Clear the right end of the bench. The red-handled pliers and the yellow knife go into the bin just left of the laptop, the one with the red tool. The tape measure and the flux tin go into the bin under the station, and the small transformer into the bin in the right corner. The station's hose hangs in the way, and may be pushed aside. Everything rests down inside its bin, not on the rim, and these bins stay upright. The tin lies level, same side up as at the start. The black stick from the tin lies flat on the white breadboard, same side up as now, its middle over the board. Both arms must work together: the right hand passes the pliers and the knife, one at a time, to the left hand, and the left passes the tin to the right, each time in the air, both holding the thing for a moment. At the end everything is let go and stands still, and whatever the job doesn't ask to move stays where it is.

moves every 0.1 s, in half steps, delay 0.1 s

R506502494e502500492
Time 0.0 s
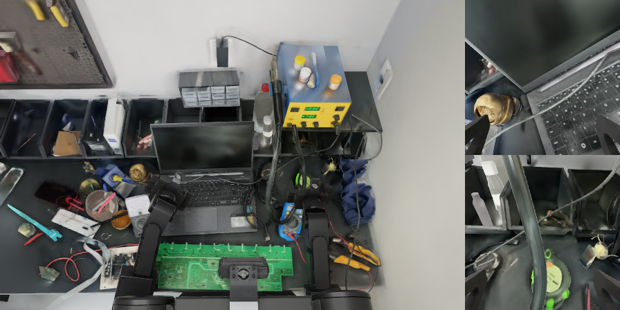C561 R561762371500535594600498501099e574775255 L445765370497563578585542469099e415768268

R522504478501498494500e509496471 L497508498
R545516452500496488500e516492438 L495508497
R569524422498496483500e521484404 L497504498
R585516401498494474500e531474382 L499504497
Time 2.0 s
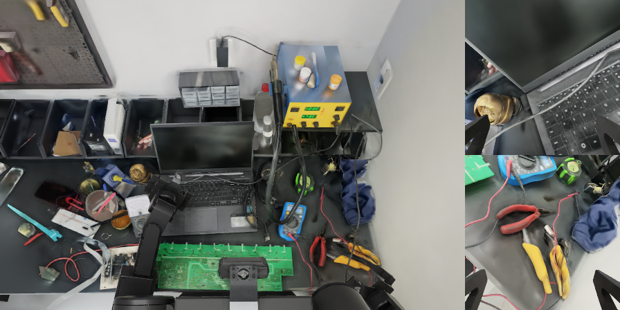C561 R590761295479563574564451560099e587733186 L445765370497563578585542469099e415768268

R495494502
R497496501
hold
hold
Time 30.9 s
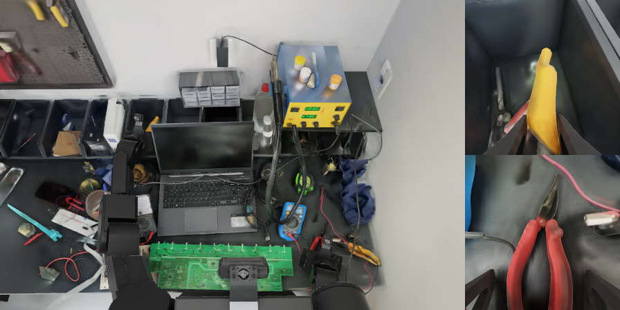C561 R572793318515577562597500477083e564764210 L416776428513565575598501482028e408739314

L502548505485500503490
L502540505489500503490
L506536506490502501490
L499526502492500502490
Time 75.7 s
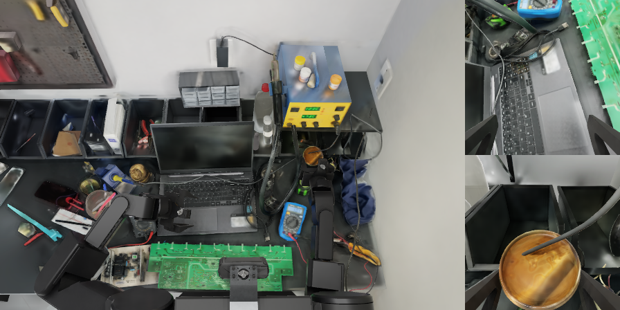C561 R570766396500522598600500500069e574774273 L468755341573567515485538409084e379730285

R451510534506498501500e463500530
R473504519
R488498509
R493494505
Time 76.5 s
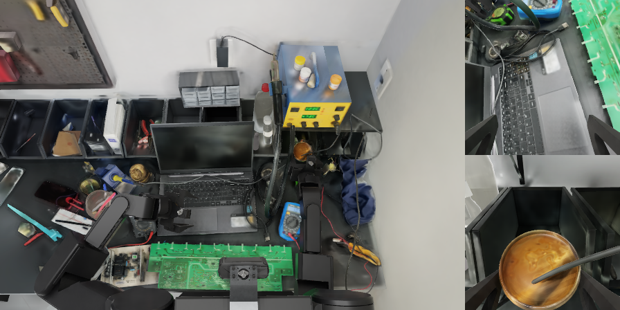C561 R563769401500519598600501499069e568774278 L468755341573567515485538409084e379730285

R496494503
R497494501
R499496502
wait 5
R499502522503500499500
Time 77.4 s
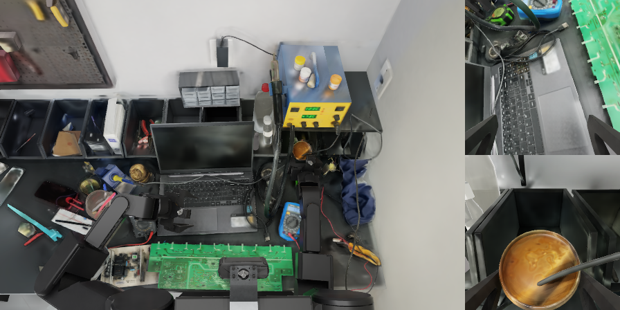C561 R562768402500518598600501500069e568774279 L468755341573567515485538409084e379730285

R496504544507500499500
R494510563507500499500
R496516569506500501500
R494524568
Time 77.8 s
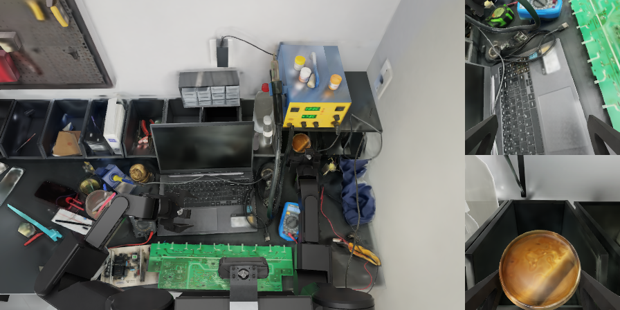C561 R562766411500510599600501500069e568771287 L468755341573567515485538409084e379730285

R494530563496500500500
R497534555494500499500
R501538551490500501500
R507538550488502500500
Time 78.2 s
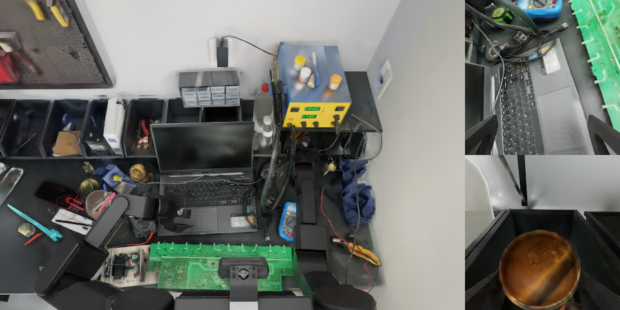C561 R560767424499509600600501501069e568766299 L468755341573567515485538409084e379730285

R508532551487502499500
R506534542482502499500
R508540534477502501500
R509548525470502500500
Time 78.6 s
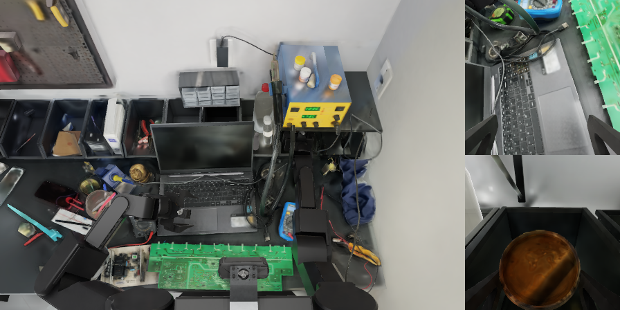C561 R559770435498516599600501501069e567759310 L468755341573567515485538409084e379730285

R511548522469502499500
R510544519470502500500
R513542518470502500500
R514548512473502499500
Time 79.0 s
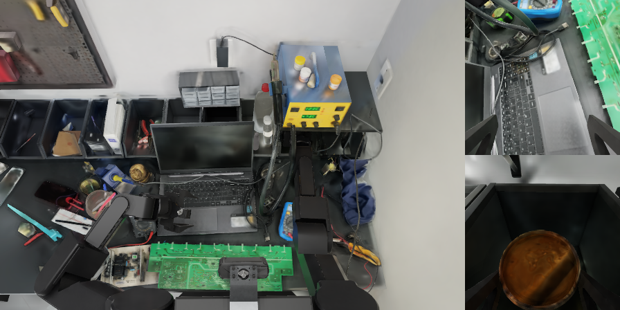C561 R558776440498535594600501502069e567753318 L468755341573567515485538409084e379730285

R515550506476504498500
R515544497482504499500
R513542493486502501500
R513540493487502499500
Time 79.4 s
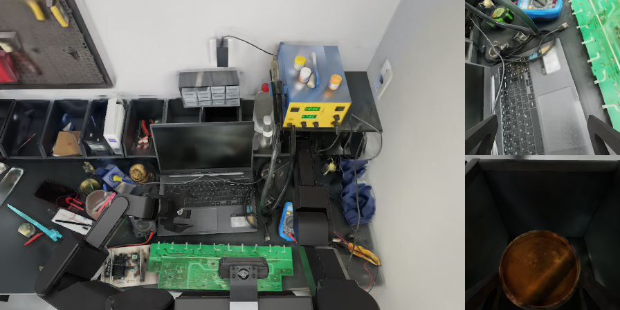C561 R558781443498546589600501502069e567747324 L468755341573567515485538409084e379730285

R515540494485502498500
R515534494488502500500
R516532493488504500500
R516534493488504500500
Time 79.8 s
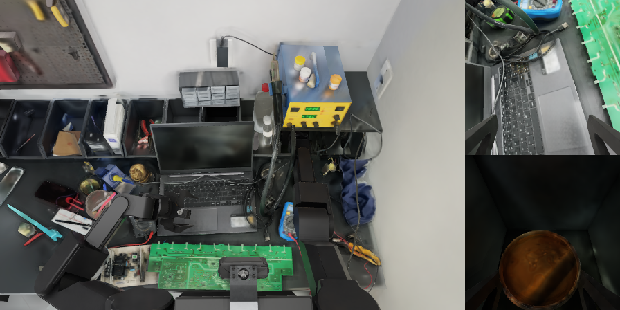C561 R558785443498551586600501502069e567744327 L468755341573567515485538409084e379730285

R516532493488502500500
R516534493487502499500
R516528493491502500500
R513524489494502499500
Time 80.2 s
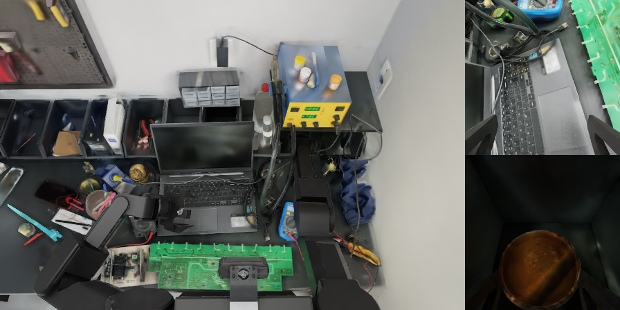C561 R558788444498556583600502502069e567741329 L468755341573567515485538409084e379730285

R513522489
R516522488
R516522488
R516522488
R510520490
R507514492
R507512492
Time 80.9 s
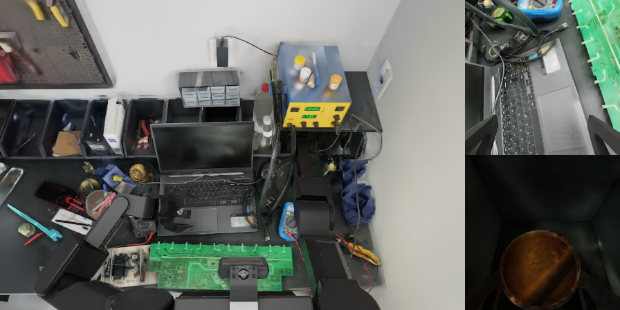C561 R558788444498557582600501502069e567740330 L468755341573567515485538409084e379730285

R506510494
R506506497
R504500500
R504496500
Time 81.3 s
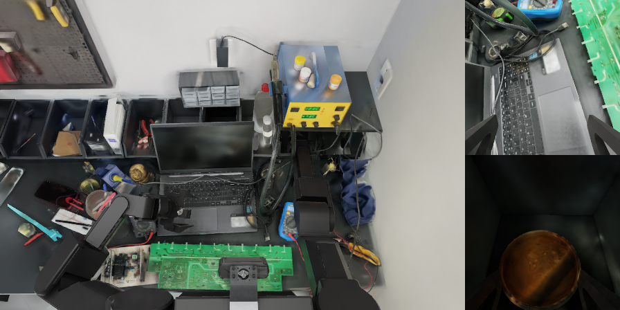C561 R558790443498558582600501502069e567740329 L468755341573567515485538409084e379730285

R502496501
hold
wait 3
R500500500500500500514
R500500500500500500510
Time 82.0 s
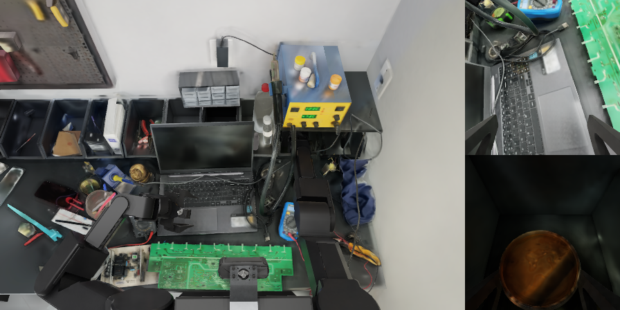C561 R558790443498558582600501502071e568740329 L468755341573567515485538409084e379730285

R500500500500500500506
R496500500
R496500500
hold
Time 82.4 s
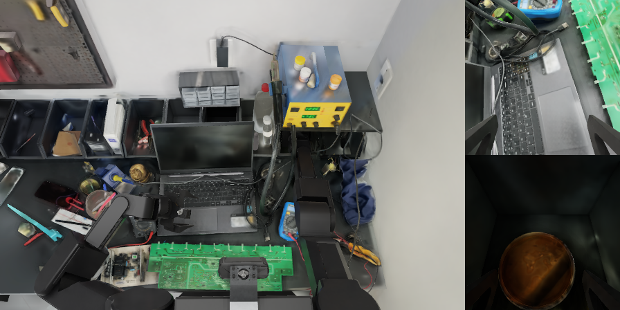C561 R559790443499558582600501501078e568741329 L468755341573567515485538409084e379730285

R497482498506500501500
R500464496511500501500
R499448493518500501481
R499438493522502501481
R501438482527502501489
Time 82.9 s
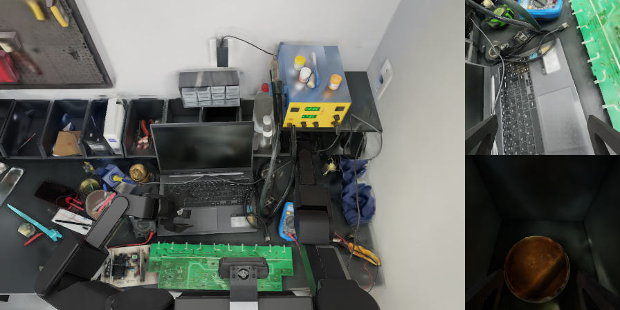C561 R560785441499552585600500502063e568747323 L468755341573567515485538409084e379730285

R500446470529500502500
R500456459530500503500
R501460453532500504500
R500462450528500504500
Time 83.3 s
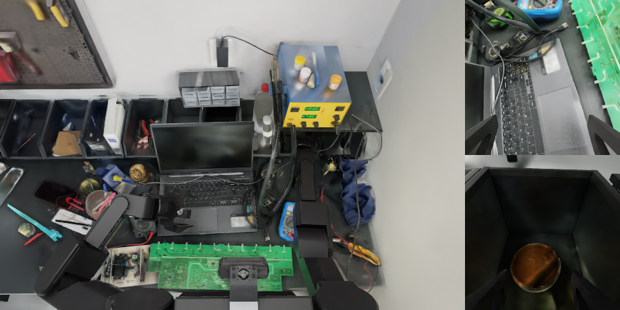C561 R560777434499535594600499501057e568758312 L468755341573567515485538409084e379730285

R501468445520502502500
R500474443512502502500
R497478439508500502500
R496480434503500504500
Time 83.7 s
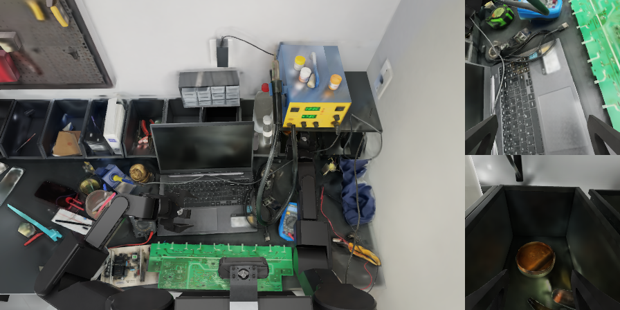C561 R561772423500524597600499501057e568766299 L468755341573567515485538409084e379730285

R496480429497500505500
R495480426488500505507
R494478428482500504507
R495476435480500503529
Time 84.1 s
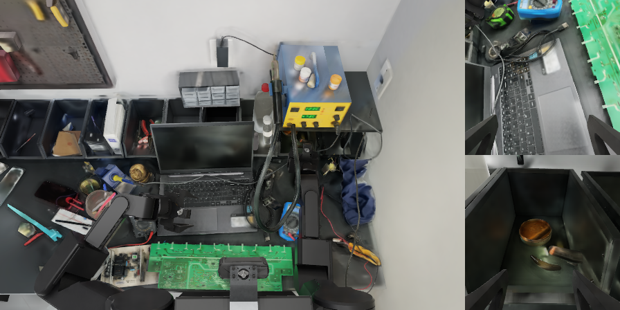C561 R562773409500535594600499500061e568771288 L468755341573567515485538409084e379730285

R497478439477500503526
R500488438475502504523
R504492436476504502511
R500490459487502502506
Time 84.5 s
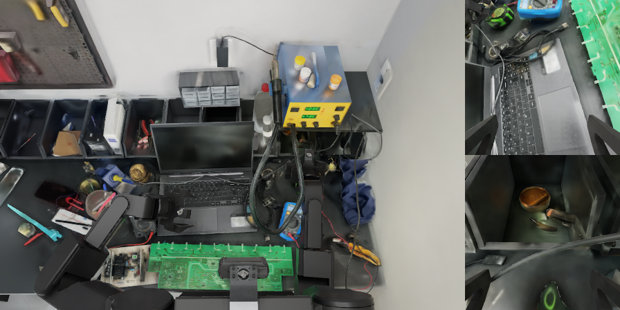C561 R562774395501555584600499499094e568773281 L468755341573567515485538409084e379730285

R501490466492502502500
R504496463488504505500
R504496463489506503500
R500496470491504504500
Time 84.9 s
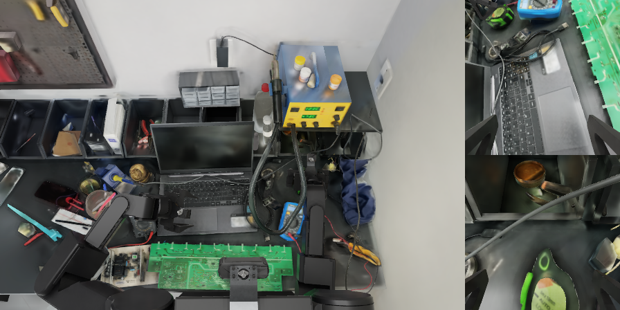C561 R564775387503564576600499497097e568774277 L468755341573567515485538409084e379730285

R495492481496502503500
R497492485498502503500
R497494485496502503500
R496494486496502503500
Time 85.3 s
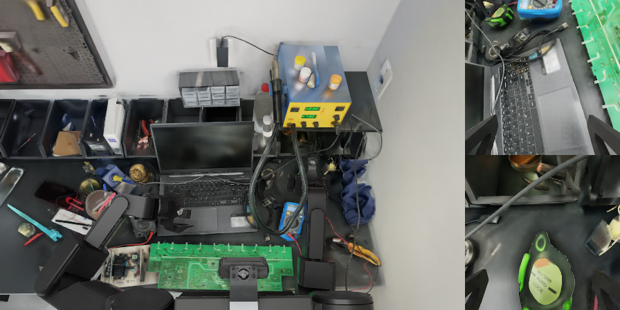C561 R565776382504569572600500495097e568775275 L468755341573567515485538409084e379730285

R495492488498502503500
R496492486498502503500
R497494485496502503500
R497492494e505500498
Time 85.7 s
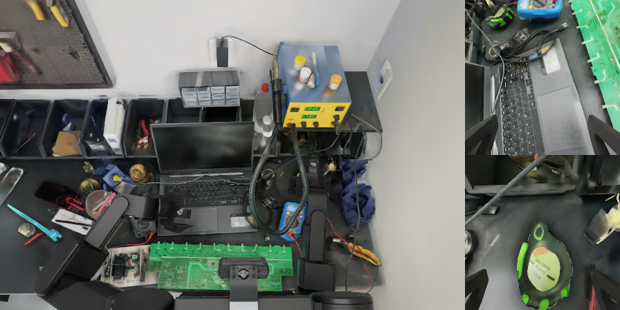C561 R565777379504572569600500494097e568775274 L468755341573567515485538409084e379730285

R496490500e506498501
R496490503
R494490503
R495490502
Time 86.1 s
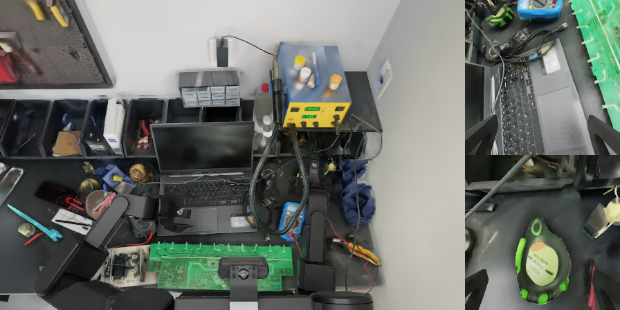C561 R565777378505573568600501492097e568775273 L468755341573567515485538409084e379730285

R495490502
R496492503
R499494502
R499496502
R499496502
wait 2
R502512505497502501500
R503526511493504501500
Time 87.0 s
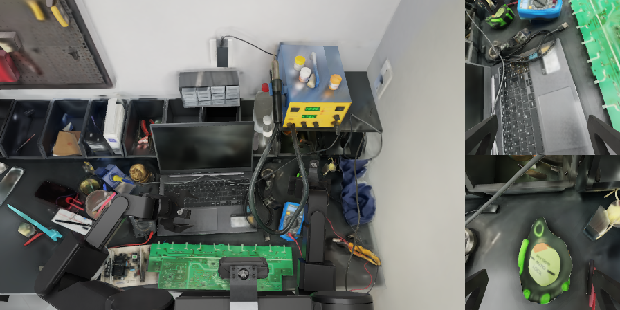C561 R565776378504572569600501493097e568775274 L468755341573567515485538409084e379730285

R502542513487502499500
R498548515486502501500
R500544516486502501500
R498544515486500501500
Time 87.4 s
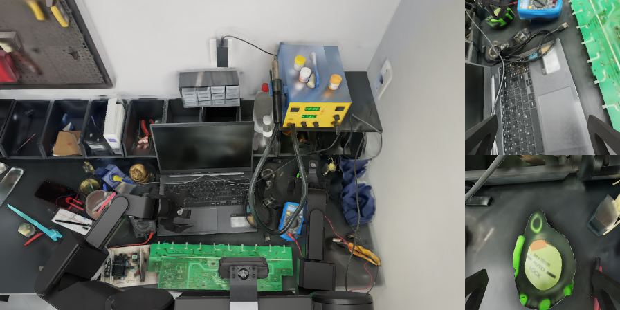C561 R565783379504576564600502491097e568775275 L468755341573567515485538409084e379730285

R500542516487500499500
R499540513487500499500
R499530511491500500500
R500520512
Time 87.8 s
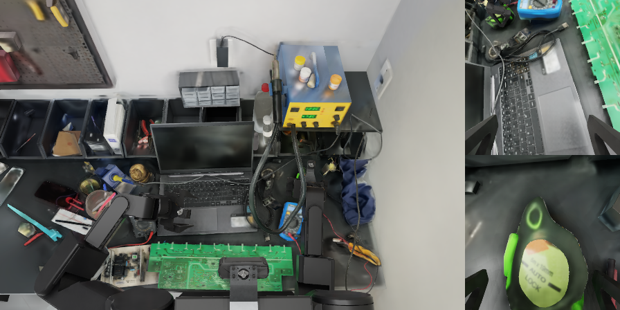C561 R565790380504581558600502491097e568774277 L468755341573567515485538409084e379730285

R500510509
R501506507
R500502509
R500502509
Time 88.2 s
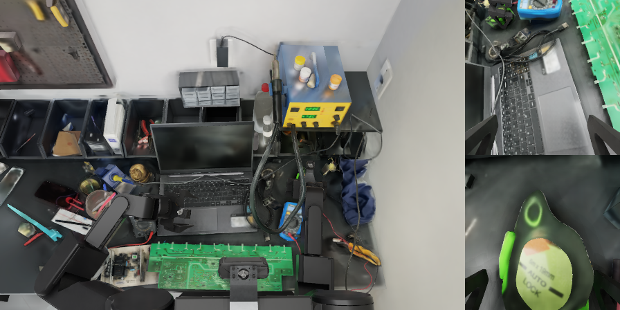C561 R565792380504582557600502491097e568774277 L468755341573567515485538409084e379730285

R500502509
R501502507
R499500506
hold
hold
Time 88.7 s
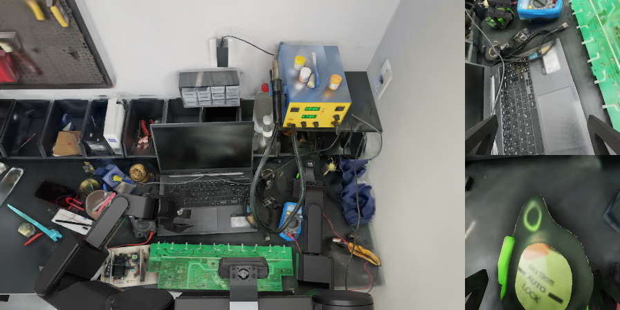C561 R565792381504582557600501491097e568774278 L468755341573567515485538409084e379730285

hold
hold
R500500500500500500460
R500500500500500500460
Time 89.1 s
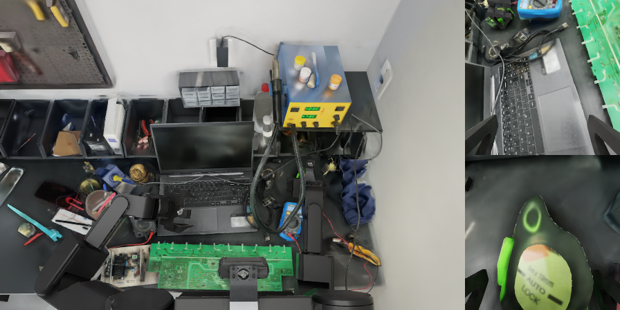C561 R565792381504582557600501491090e568774278 L468755341573567515485538409084e379730285

R500500500500500500472
R500500500500500500488
R500500500500500500488
R500500500500500500488
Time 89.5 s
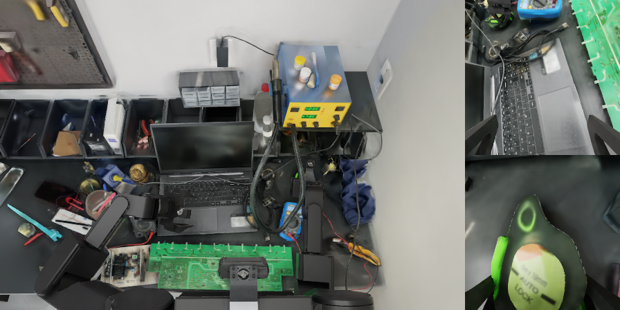C561 R566792381504582557600501491067e568774278 L468755341573567515485538409084e379730285

R500484500504500500490
R501466503507500499490
R500446504509500500490
R500420509516500500490
R497410521526500498490
R494412531532498500490
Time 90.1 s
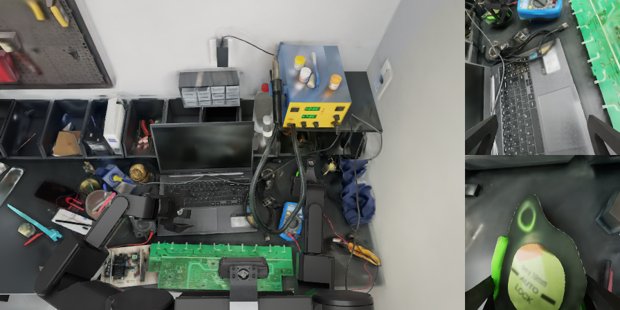C561 R565786381504580559600501491067e568774278 L468755341573567515485538409084e379730285

R492426535535496499490
R488434537538494498490
R485440535538492498490
R482440536537492500490
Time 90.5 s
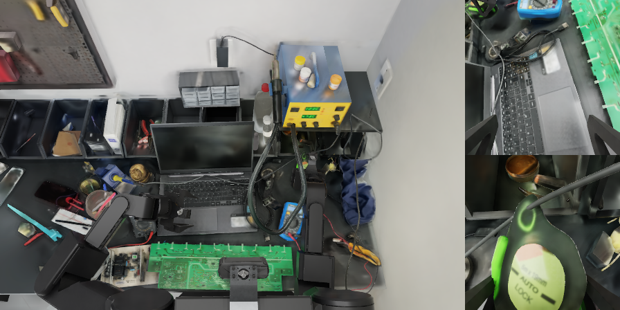C561 R565775389504565576600501494067e568774280 L468755341573567515485538409084e379730285

R483444534536492502490
R483448534534492501490
R488464525525494500490
R491472520518496501490
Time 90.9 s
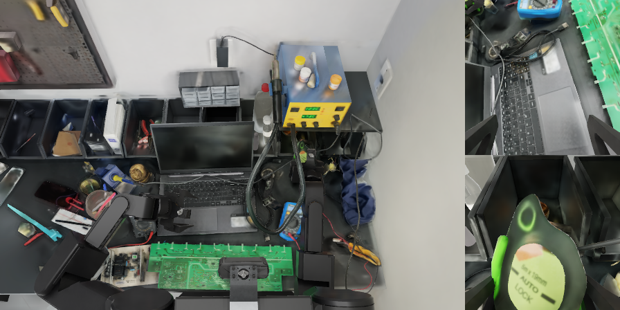C561 R562766396500545590600501499067e568773280 L468755341573567515485538409084e379730285

R496480511512498500490
R497484505
R498486503
R499486502
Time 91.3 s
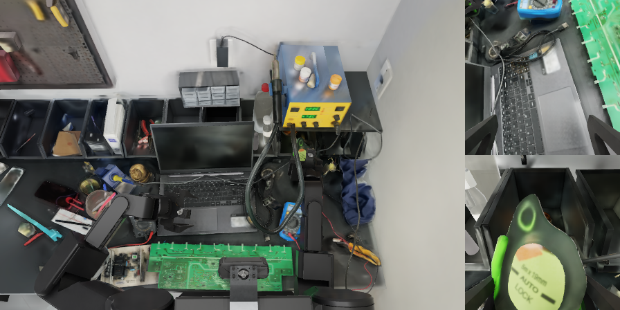C561 R561765397500540592600501500067e568773281 L468755341573567515485538409084e379730285

R499486502
R501486503
R501486503
R499488502
R497490501
R498494499
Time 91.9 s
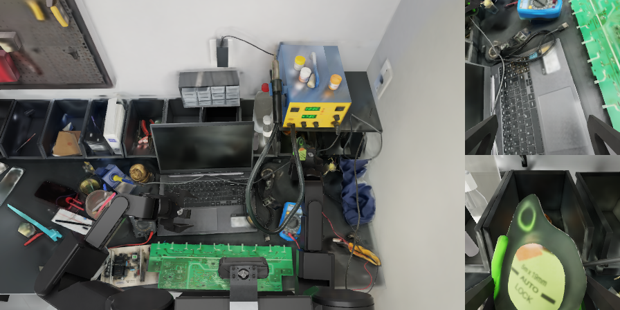C561 R561764398499539592600501500067e569773281 L468755341573567515485538409084e379730285

R500496500
hold
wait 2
R498502520509500500490
R498506540521500500490
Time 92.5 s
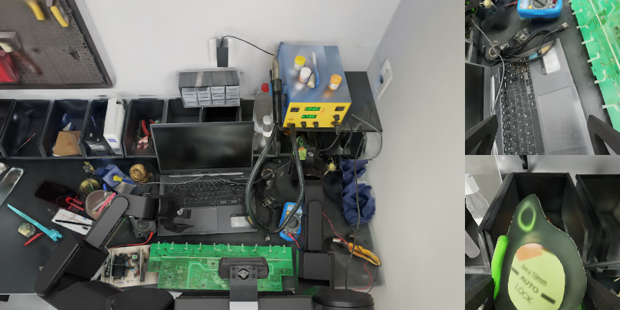C561 R561762399499536593600501500067e569773282 L468755341573567515485538409084e379730285

R498526554521500500490
R496542560521500500490
R495548562519500499490
R495546562519500499490
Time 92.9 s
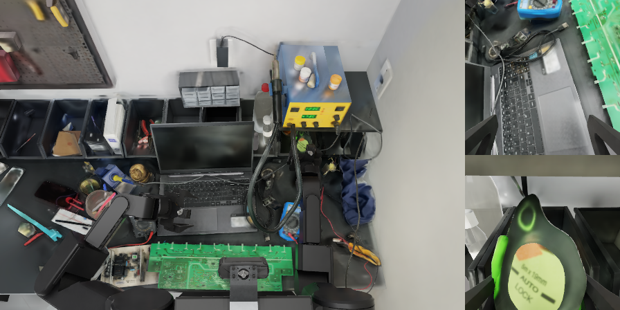C561 R561760409499513599600501500067e569771286 L468755341573567515485538409084e379730285

R496546560512500500490
R497552555500500500490
R497552551491500500490
R497552546485500498490
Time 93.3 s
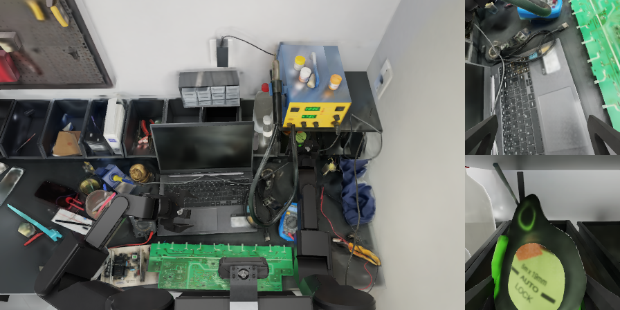C561 R561763421500501600600502500067e568768295 L468755341573567515485538409084e379730285

R496550544483500497490
R497550542480500498490
R497552537473500499490
R498552533469500499490
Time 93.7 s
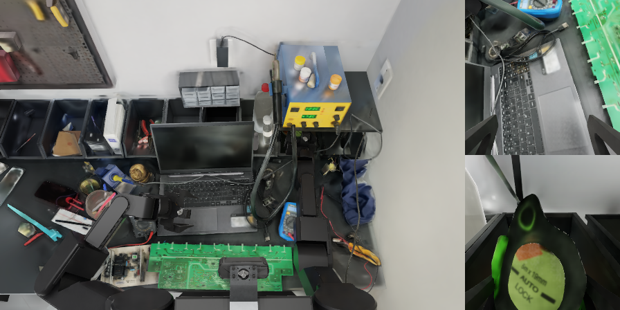C561 R561768430500510600600502500067e568763305 L468755341573567515485538409084e379730285

R496544532469500499490
R497540530469500499490
R496544519469500499490
R499550506467498498490
